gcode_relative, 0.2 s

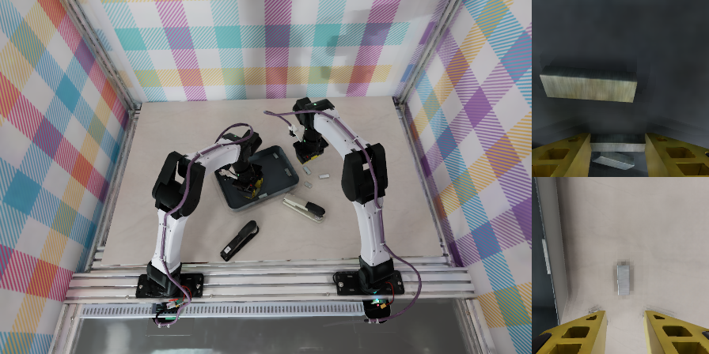R 413 -146 74, -1 0 -100, 49 -87 0, 23. L 322 47 16, -16 -26 -95, 87 -49 -1, 34. Camera -164 2 951, 50 0 -87, -1 -100 -1

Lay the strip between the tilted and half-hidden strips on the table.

T1 G91 G1 X0.0 Y0.0 Z0.0 A0.0 B0.0 C0.0 S23.1
T2 G91 G1 X2.2 Y5.0 Z15.9 A-0.1 B0.0 C0.0 S27.4
